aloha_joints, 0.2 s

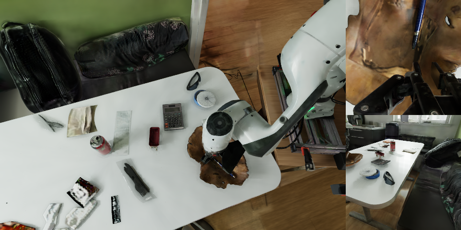R joints 20 26 12 -118 -5 137 71, 472 302 98, -13 -3 -99, 59 80 -10, 24. Camera 630 518 878, 3 -45 -89, -100 -6 0
[0.350, 0.449, 0.208, -2.053, -0.083, 2.398, 1.242, 0.27]

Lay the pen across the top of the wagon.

[0.332, 0.379, 0.242, -2.193, 0.023, 2.514, 1.294, 0.27]
